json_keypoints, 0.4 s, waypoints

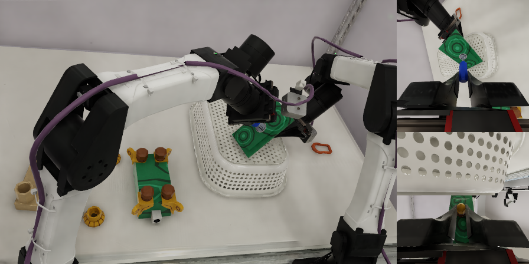R 317 -198 126, -22 68 -70, -95 -31 -1, 22. L 285 -114 207, 24 -71 -67, -86 16 -48, 21. Camera -249 190 731, 66 -24 -71, -15 -97 19
{"right": {"points": [342.7, -279.9, 209.3, 336.5, -191.3, 125.9, 296.7, -204.3, 125.6]}, "left": {"points": [256.4, -29.3, 287.2, 267.1, -110.9, 197.5, 302.3, -117.5, 217.0]}}

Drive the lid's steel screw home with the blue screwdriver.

{"right": {"points": [342.8, -279.8, 209.0, 326.0, -194.6, 125.5, 307.0, -200.8, 125.4]}, "left": {"points": [250.7, -30.0, 287.8, 277.2, -110.3, 202.0, 286.0, -120.6, 216.7]}}
